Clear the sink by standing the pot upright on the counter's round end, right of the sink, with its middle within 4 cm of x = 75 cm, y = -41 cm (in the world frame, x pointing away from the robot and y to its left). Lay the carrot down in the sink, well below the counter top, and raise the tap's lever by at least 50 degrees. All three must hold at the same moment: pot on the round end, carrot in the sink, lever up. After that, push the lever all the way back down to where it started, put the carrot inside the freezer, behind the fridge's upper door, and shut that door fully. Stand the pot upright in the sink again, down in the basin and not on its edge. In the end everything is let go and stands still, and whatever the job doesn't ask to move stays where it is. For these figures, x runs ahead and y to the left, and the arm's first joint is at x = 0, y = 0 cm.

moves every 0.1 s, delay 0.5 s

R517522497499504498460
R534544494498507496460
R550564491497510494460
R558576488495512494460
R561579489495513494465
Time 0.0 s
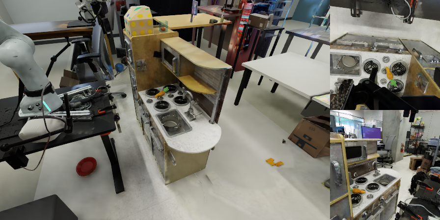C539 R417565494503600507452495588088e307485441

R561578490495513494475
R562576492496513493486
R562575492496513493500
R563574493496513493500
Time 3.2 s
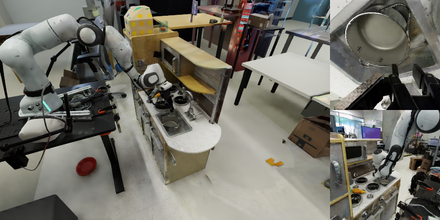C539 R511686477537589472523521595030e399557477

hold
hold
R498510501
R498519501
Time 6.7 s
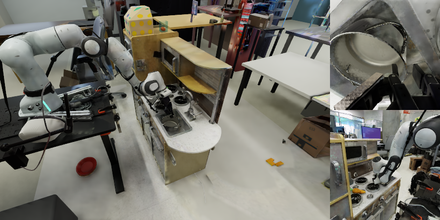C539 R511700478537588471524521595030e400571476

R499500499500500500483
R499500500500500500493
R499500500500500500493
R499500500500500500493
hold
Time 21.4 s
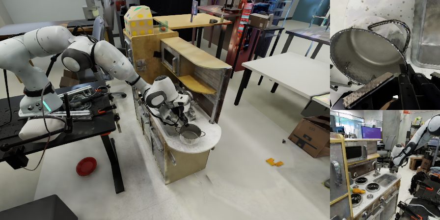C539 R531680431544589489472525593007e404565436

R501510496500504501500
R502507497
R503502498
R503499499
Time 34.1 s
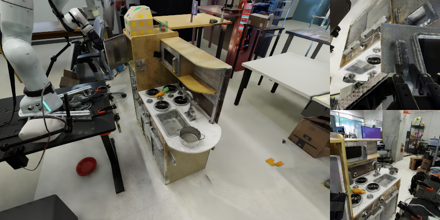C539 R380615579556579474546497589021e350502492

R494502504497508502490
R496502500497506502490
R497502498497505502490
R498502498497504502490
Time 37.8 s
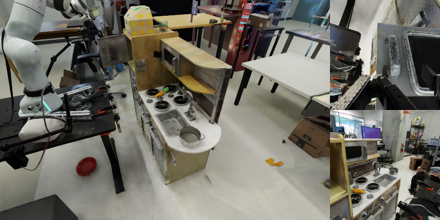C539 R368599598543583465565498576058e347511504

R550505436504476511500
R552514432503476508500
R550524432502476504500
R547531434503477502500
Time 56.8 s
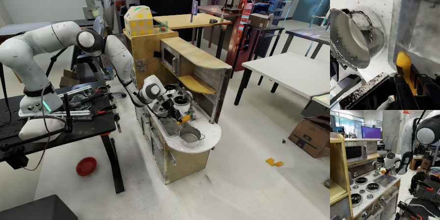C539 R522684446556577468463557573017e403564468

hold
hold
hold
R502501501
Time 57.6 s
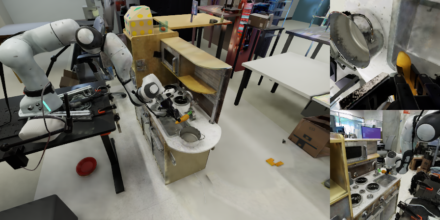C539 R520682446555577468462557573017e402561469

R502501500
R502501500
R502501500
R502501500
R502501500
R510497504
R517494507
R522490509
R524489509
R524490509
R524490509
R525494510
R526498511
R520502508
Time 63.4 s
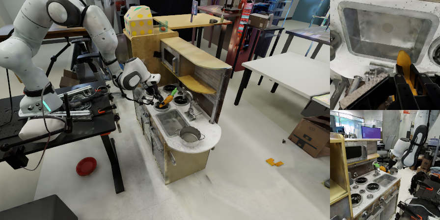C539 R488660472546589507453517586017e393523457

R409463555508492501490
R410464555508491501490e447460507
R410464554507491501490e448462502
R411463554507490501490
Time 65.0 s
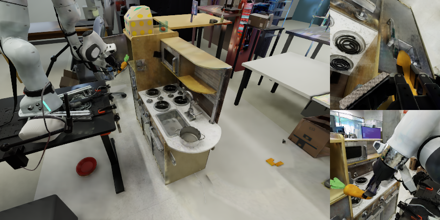C539 R409637551531586541418502557016e354498483

R544514570511501497490
R543513567510501498490
R537513555509502499490
R531513544507502500490
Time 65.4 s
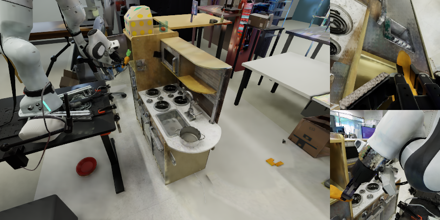C539 R417637570533581548416502554016e358504491

R524513535505502501490
R520512530504502501490
R513506521503501501490
R506502512502501502490
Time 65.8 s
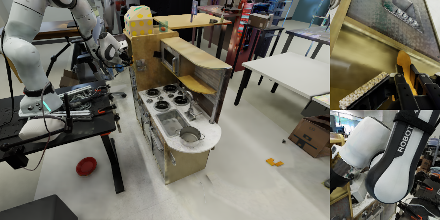C539 R430642589536577553415502553016e365517499

R500502504501501502536
R497502500501501502536
R496502498501501502536
R496500499502501502526
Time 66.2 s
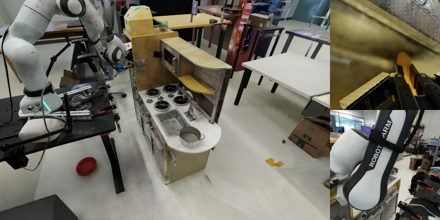C539 R438646599537574555416502554016e369526503

R497496499502501502517
R499494499502501501507
R500494499
R499494500
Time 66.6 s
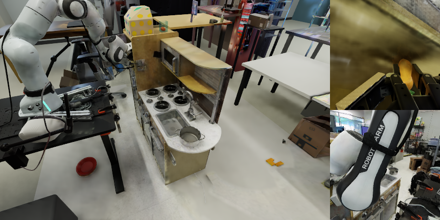C539 R438647600537575555416502554035e371528504

R498495500
R498495500
R498497499
R497498498
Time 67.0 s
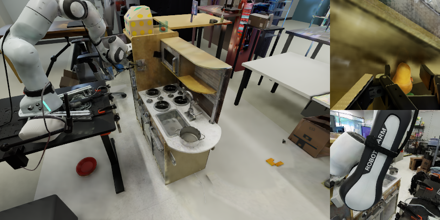C539 R438648600536575556416500555052e371528504

R497500498
R497500498
R498501498
R499500498
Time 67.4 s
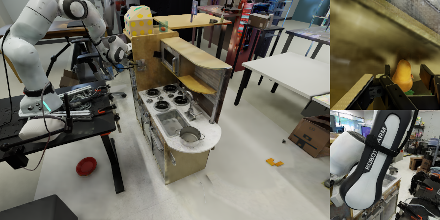C539 R438646600536574556416499555052e371528503

hold
hold
hold
hold
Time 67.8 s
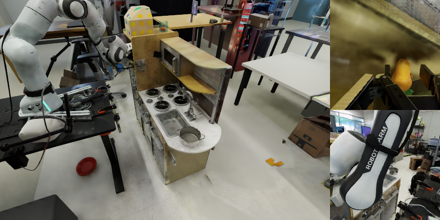C539 R438646600536574556416499555052e371528503

hold
R492489489
R484478477
R474465465498501500500
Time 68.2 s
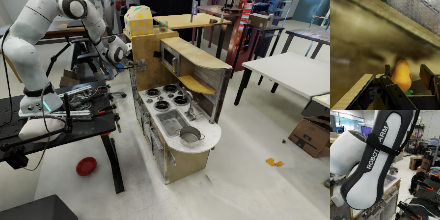C539 R438646600536574556416499555052e370526503

R468456456496502501500
R462447449494504502500
R456441446493505504500
R453439447491507506460
R451438450489508508460
R450434462486509511460
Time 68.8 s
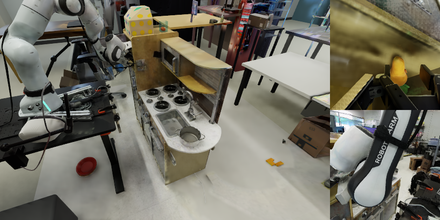C539 R433640594536574557416499554052e366519499

R449431474484510513462
R449427487483511515472
R451426496482511516482
R454430505483511516492
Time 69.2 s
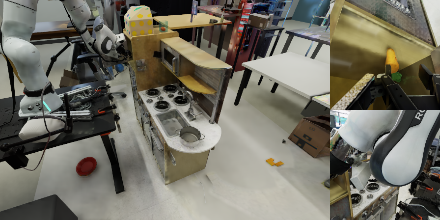C539 R421623582535578551418500557039e354501488

R458435513483510515500
R459452531486510513500
R459468546488510512500
R459486561490510510500
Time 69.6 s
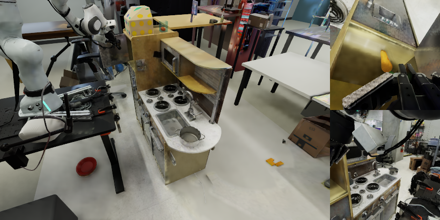C539 R405602577528590534423500564000e339488473

R460498572491511509500
R468511569492511508500
R474520563493510508500
R488530542495509506500
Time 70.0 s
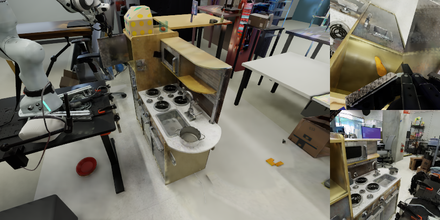C539 R392583581519596520429500571000e333486467

R499536524496508505500
R503532511497507503500
R504525507499506503500
R503514508500504502500
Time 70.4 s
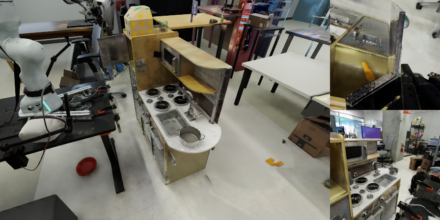C539 R381582597514598512436500577000e334489478

R502507509501503502500
R501504509
R500503509
R500503509
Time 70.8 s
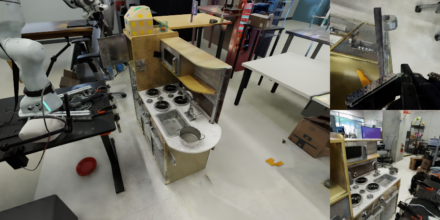C539 R381592601513599507441502581000e336493486

R500503509
R500503508
R501502507
R501501506
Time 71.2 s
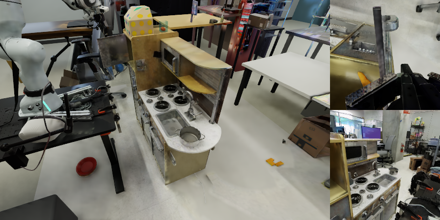C539 R381593601513599507442502581000e336494487

R500500504
hold
hold
R499499499
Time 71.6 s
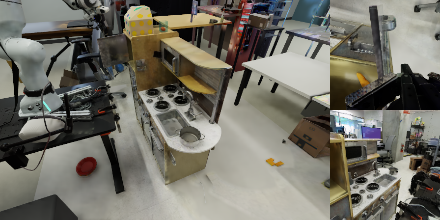C539 R381594602511599508443500582000e336494488

R499499498
R499500498
R499500498
R499500498
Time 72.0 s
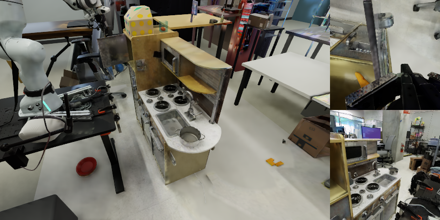C539 R381594603511599508443499582000e336495489

R499500497
R500500497
R500500497
R499500497
R499500498
R499500498
R499500498
R499500498
R509500483502501497500
R519499468504502494500
R530498456506503491500
R535497449508503488500
R539496449510502487500
R541496450511501486500
R545496455511500486500
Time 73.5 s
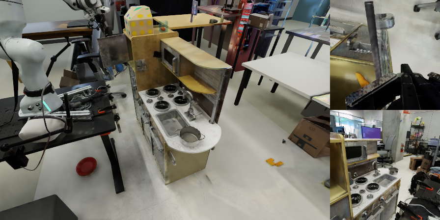C539 R383595601512599508444500583000e336494487

R547497461511500486500
R549497470511499486500
R551498478511499486500
R549498486512499486500
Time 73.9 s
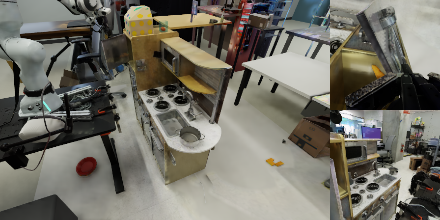C539 R395594588524596514446501584000e336490478

R547498492512499486500
R536499499509499490500
R527501505506498494500
R517502511504498498500
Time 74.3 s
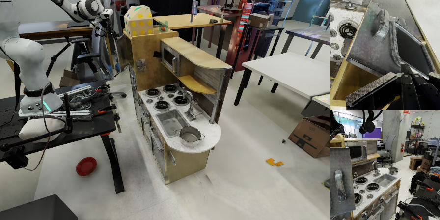C539 R411594578537590522447502585000e337487471

R513501514503498498500
R512500515503497498500
R512500515502497499500
R509500513502497499500
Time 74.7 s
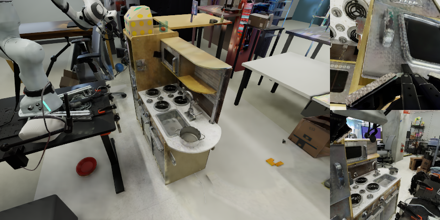C539 R424593573547584528448501585000e339487470

R507500512502497499500
R504500511502497499500
R503500511502496499500
R503500511502496499500
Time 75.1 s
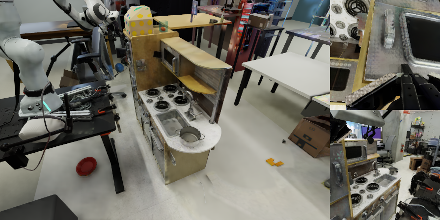C539 R427593574548583528448501586000e340488472

R502500511502496499500
R502501509502497499500
R501501507
R502500504
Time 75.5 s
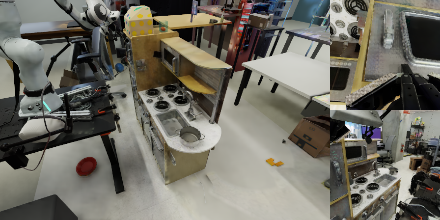C539 R428593575548583528449501586000e341489473

R503499503
R503499502
R503498502
R493501483
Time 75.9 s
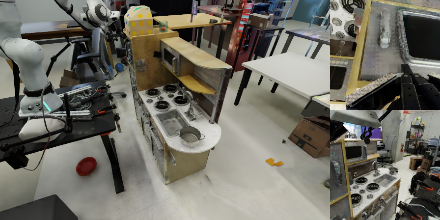C539 R428594577548582531446500584000e341489473

R484504464
R487510442499503501530
R490515423499506504530
R502519413498510506527
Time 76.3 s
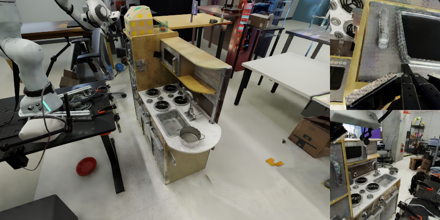C539 R428594577548582531446500584000e341489473

R511523408498511507517
R517526408497512508508
R520528410497511508500
R520529412496511509500
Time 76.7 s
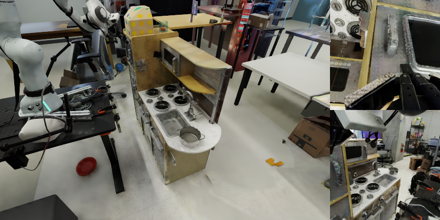C539 R429597567548583529446502584013e341488470

R520530415496511509500
R520531417496511508500
R522533418496511508500
R523535419496511508500
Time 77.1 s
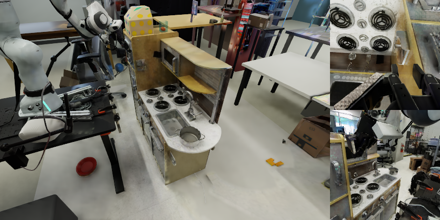C539 R438605541546586520458502591030e342486463

R525535420496511508500
R527536421496511508500
R529535424496510507500
R534536429496508506500
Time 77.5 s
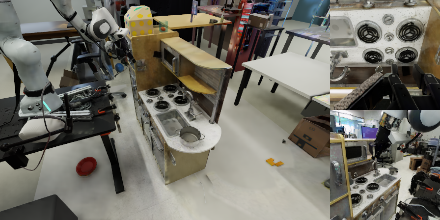C539 R448613514541591510469504595030e346487461

R538538434496507506500
R544540439496504504500
R548541443496502503500
R554543448496499501500
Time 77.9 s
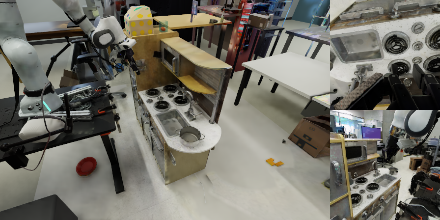C539 R458622488535594502481505598030e353490462

R558544452497497500500
R564546457497494498500
R568547461498492497500
R574548465498489495500
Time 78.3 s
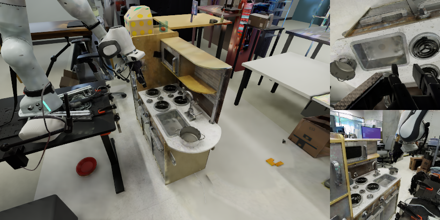C539 R470632466532595496487509599030e366497462

R578548468498487494500
R582548470498485492500
R584548471498484492500
R579544475498485492500
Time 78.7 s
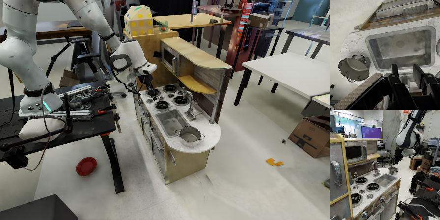C539 R487645449533594493482513598030e382509456

R573540477499487492500
R559531485499489494500
R547523492499491496500
R532513500499493499500
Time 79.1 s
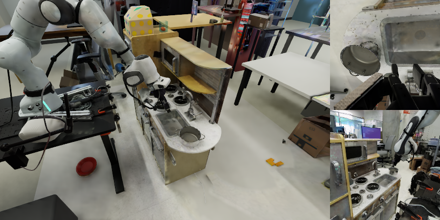C539 R507658438539592497470516594030e396528445

R520505507499495500500
R512500511499496501500
R506498512498497502500
R503498511498497503500
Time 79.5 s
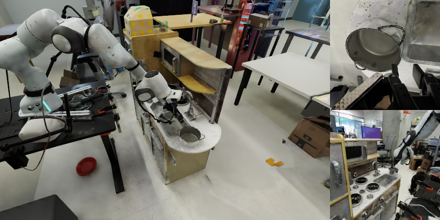C539 R524669428547588500463519591030e402547436

R502499511498497503500
R501499510499498502500
R500500507
R499501503
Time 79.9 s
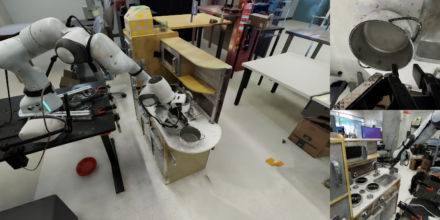C539 R529671427549587501462520590030e403554434

hold
R499500498
R500500498
R500500498
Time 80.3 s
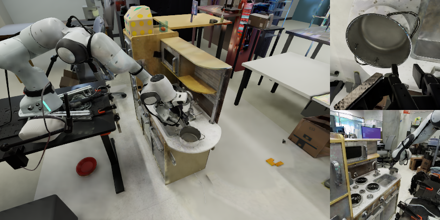C539 R529670430547588502458520589030e403554435

R500500498
R500500498
R500500498
hold
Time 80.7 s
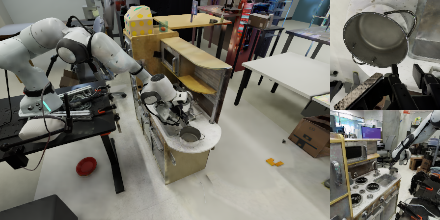C539 R529671431547588502458520589030e404554435

hold
hold
hold
R500515500
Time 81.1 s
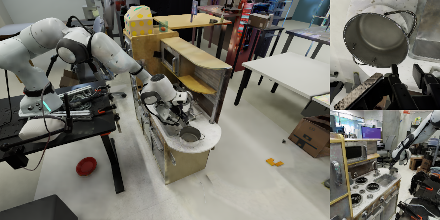C539 R529671430547588502459520589030e404555435

R499531500
R500539500
R501541500
R504531500
R507520500
R508509501
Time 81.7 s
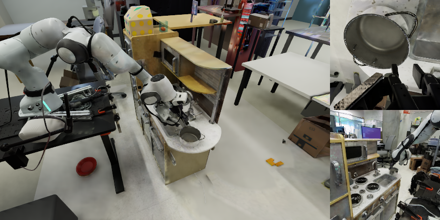C539 R529673430546589501459520589030e404557435

R508502501
R506499501499499498470
R505498501500499498470
R503498501500499499473
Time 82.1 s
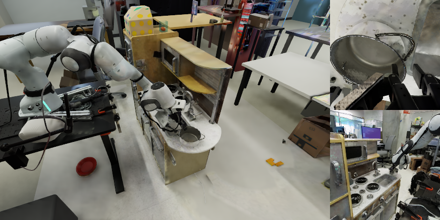C539 R527684430545590501459519589030e404565435

R502499501500500499483
R502500501500500499493
R501500501500500499493
R501500501500500499493
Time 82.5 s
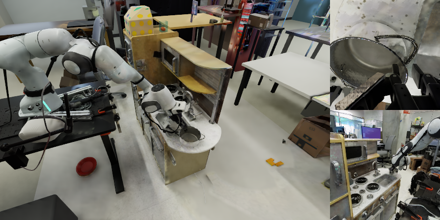C539 R528685430546589501459520589017e404567435

hold
hold
hold
hold
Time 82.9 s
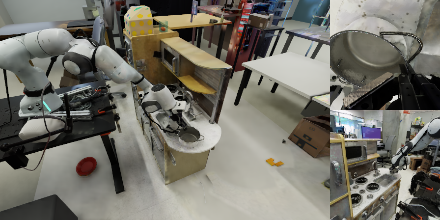C539 R529685430546589501459520589007e404568435

R500483501
R499465503
R493463519500509500494
R484465536500516501494
R474475555500524502494
R467484566501529503494
R464489567501533502494
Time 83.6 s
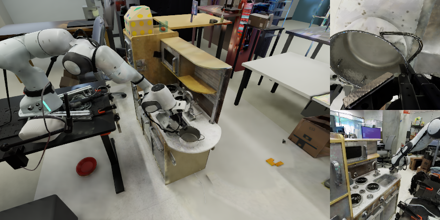C539 R530683430548588501459521589007e404566438

R463491561500535502494
R464494552500535502494
R465496545500535503494
R473510525500528502494
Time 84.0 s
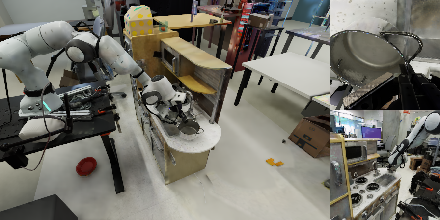C539 R528677445547588493475521595007e404560452

R480525507500521502494
R488541488500514502494
R495551477499510502494
R499555475499507502494
